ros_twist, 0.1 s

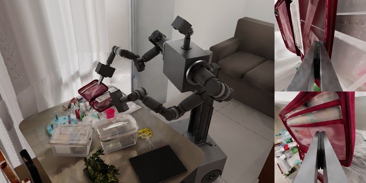R 524 -393 93, 55 22 -81, -75 -30 -59, 0. L 495 -146 52, 34 -72 -60, -26 54 -80, 0. Camera 795 1238 1120, -28 -77 -56, -94 34 0

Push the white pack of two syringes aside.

right_twist: {linear: {x: -0.014, y: 0.127, z: 0.087}, angular: {x: 0.00, y: 0.00, z: 0.00}}
right_gripper: {position: 0.000}
left_twist: {linear: {x: -0.004, y: 0.005, z: 0.005}, angular: {x: 0.00, y: 0.00, z: 0.00}}
left_gripper: {position: 0.000}
